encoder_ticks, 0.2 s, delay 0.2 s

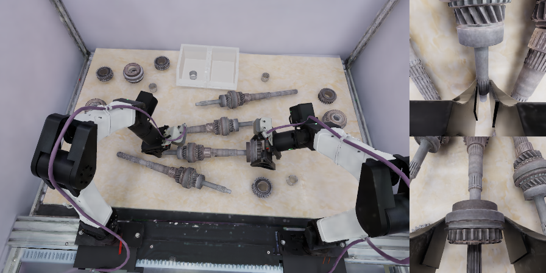R joints 10 88 47 -29 -55 -68, 266 -132 80, 3 85 -53, 100 -3 1, 84. L joints -15 102 60 -46 28 77, 277 186 18, -11 -46 -88, -99 5 9, 17. Camera -81 16 840, 46 2 -89, 4 -100 0
2166,3053,2588,1715,1418,1275,84,1881,3214,2734,1521,2364,2921,17

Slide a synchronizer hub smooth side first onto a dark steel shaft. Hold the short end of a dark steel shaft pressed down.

2280,3072,2574,1982,1520,1482,65,1880,3232,2728,1541,2364,2926,0
